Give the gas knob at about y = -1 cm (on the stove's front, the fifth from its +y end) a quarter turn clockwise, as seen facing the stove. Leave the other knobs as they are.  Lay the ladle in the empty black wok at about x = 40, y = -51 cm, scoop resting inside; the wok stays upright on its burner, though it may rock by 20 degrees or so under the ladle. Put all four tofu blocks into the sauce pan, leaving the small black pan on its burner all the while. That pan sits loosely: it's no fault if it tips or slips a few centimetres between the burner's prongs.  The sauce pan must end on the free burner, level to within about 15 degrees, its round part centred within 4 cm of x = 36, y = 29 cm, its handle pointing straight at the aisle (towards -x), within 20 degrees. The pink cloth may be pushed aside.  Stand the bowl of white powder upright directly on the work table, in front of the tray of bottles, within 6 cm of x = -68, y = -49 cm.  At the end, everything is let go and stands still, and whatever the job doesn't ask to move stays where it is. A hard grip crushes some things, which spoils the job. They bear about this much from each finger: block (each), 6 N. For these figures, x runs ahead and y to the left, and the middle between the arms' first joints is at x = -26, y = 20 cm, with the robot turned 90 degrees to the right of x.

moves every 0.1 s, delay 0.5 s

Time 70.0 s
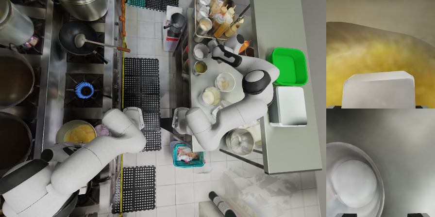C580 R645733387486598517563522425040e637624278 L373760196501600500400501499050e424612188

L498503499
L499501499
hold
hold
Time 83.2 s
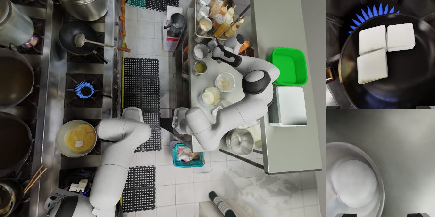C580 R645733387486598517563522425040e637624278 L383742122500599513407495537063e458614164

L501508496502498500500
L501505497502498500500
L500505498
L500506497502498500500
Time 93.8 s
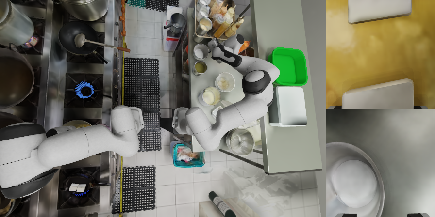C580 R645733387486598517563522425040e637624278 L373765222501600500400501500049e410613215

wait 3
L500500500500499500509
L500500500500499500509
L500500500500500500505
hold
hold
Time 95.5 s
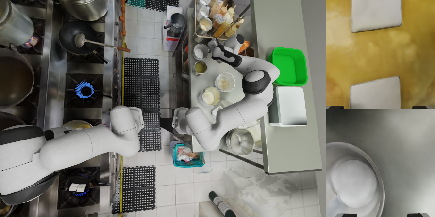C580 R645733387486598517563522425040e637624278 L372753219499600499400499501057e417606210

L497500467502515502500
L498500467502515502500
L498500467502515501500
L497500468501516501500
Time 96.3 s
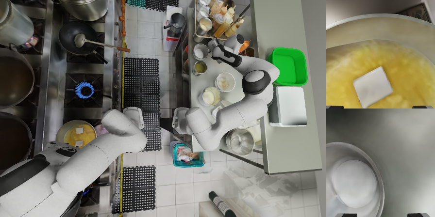C580 R645733387486598517563522425040e637624278 L371747194496600504408494538057e432602190

L498501468502515501500
L497501469502515501500
L498502468502515502500
L499502467502516502500
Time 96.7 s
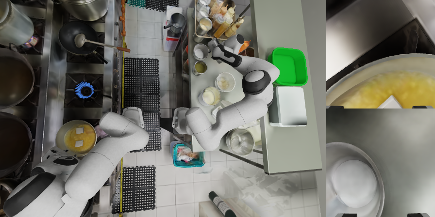C580 R645733387486598517563522425040e637624278 L370747181494600506419491559057e439606180

L499502468502516502500
L499503467502515501500e512514486
L499503467502515501500e510515487
L499503468502515501500
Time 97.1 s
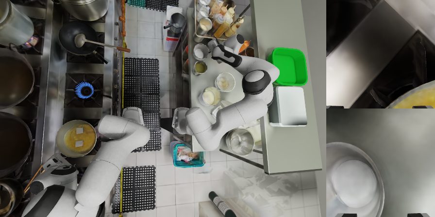C580 R645733387486598517563522425040e637624278 L369747167494599510435489575057e446611171

L499503468502515502500
L500504467502515502500
L500504467502515502500
L500504468501516501500
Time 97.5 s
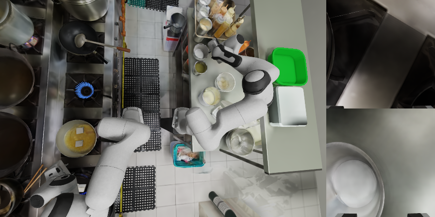C580 R645733387486598517563522425040e637624278 L369749153494599513454486588057e452617164

L500504467501516501500
L500504467502515502500
L499503466502515502500
L500503468502514502500
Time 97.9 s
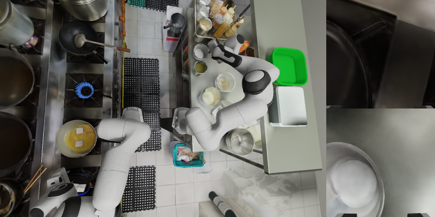C580 R645733387486598517563522425040e637624278 L369751139494599516476483596057e456624159

L499501481501508500500
L499501485501507500500
L500501484501509501500
L500501479501509501500
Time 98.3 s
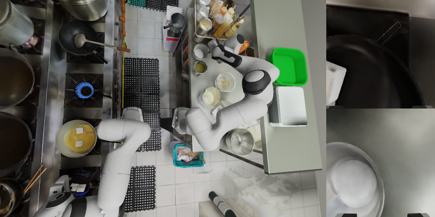C580 R645733387486598517563522425040e637624278 L369753126496598519499481598057e457632155

L500501485502506501500
L499500490501505501500
L499499491501504500500
L500500491500504500500
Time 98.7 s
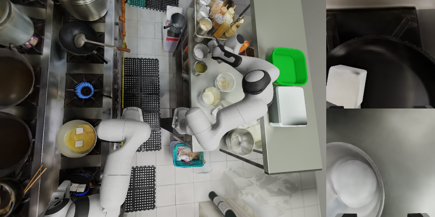C580 R645733387486598517563522425040e637624278 L369754118498598520514480597057e457638153

L500500492501504500500
L500500492501503501500
L500499491501503500500
L500499492500503500500
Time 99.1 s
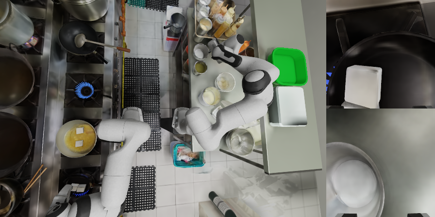C580 R645733387486598517563522425040e637624278 L369755112498598522523479595057e457643153

L499498496
L499499499
hold
hold
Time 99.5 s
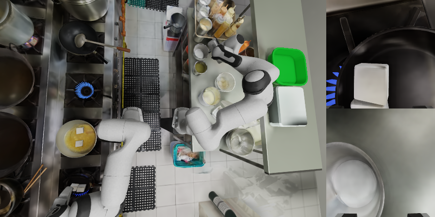C580 R645733387486598517563522425040e637624278 L369756108499597522528479594057e456645153

L501498499
L501498499
L501498499
hold
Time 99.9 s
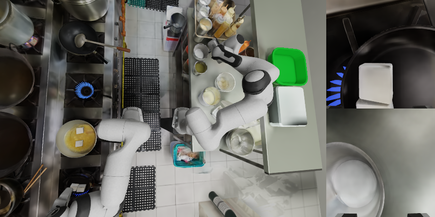C580 R645733387486598517563522425040e637624278 L369756107500597522530479593057e455646153

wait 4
L499511500506500501500
L498522499512499501500
L497521497510499501500
L497517500
L496509507
L498509506
L500512504
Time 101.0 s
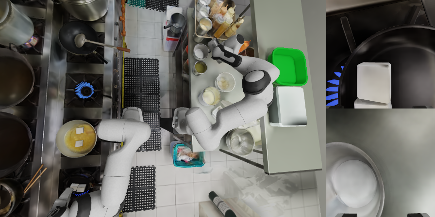C580 R645733387486598517563522425040e637624278 L369758108499596527530474592057e455648152

L500510503
L499507502
L499506502
L499505503
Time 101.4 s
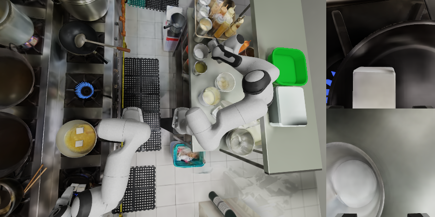C580 R645733387486598517563522425040e637624278 L368765109499594533530469590057e453656152

L500506505
L500507505
L501505503
L500505503
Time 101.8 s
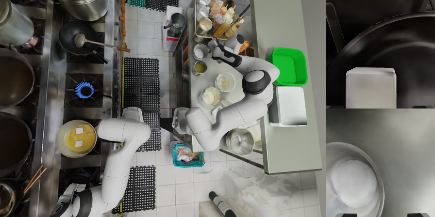C580 R645733387486598517563522425040e637624278 L369767110499594533530469590057e453657152

L501505505
L500505504
L500503502
hold
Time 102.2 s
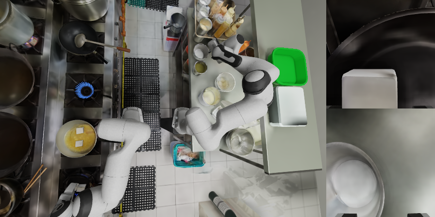C580 R645733387486598517563522425040e637624278 L369769112499594533530469590057e453657152

hold
L499501499500500500483
L499501499500500500483
L499501500500500500495
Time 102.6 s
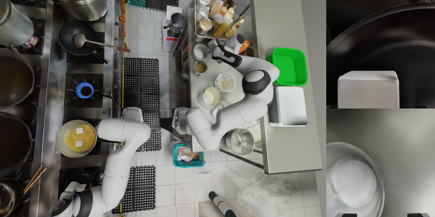C580 R645733387486598517563522425040e637624278 L369770113499594533530469590057e453657152

hold
hold
hold
hold
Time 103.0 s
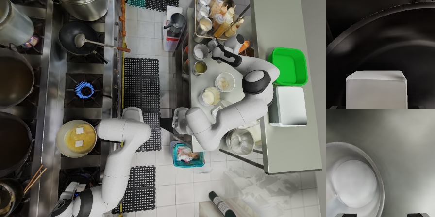C580 R645733387486598517563522425040e637624278 L369770113499594533529469590042e453657152

L500490497
L501480493499500500500
L501465492494500500500
L503459494489500499500
L503459499484499499500
L503463500483499499500
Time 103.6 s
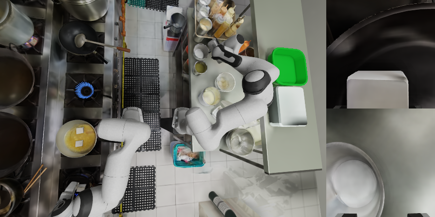C580 R645733387486598517563522425040e637624278 L369770113499594533529469590040e453656152

L503468500484499500500
L503472500486499499500
L503485500492499500500
L502496501
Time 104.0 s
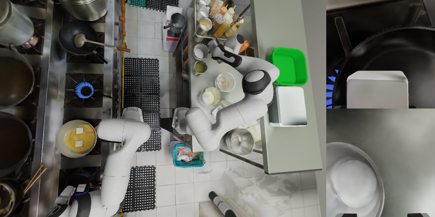C580 R645733387486598517563522425040e637624278 L368757109500598522529479593040e455646153

L502503500
L501501499
L500498499
hold
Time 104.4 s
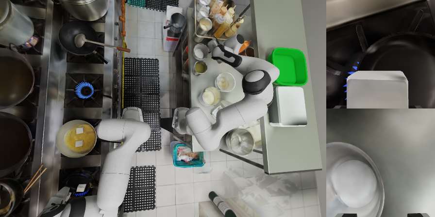C580 R645733387486598517563522425040e637624278 L369744109500600501528499596040e457631156

hold
hold
hold
hold
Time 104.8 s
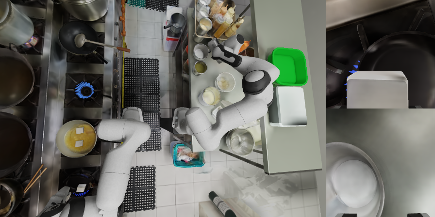C580 R645733387486598517563522425040e637624278 L369744109500600500528500596040e457630156

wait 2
L499500512500499500500
L498500525500498500500
L497500534500497500500
L497499533499497500500
L497500532499497500500
L497500533
L497500533499497500500
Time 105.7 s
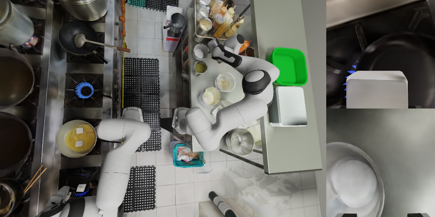C580 R645733387486598517563522425040e637624278 L369744112500600501527499596040e457628157

L497500531499496500500
L498501531499497500500
L497501532499497500500
L497500532499497501500
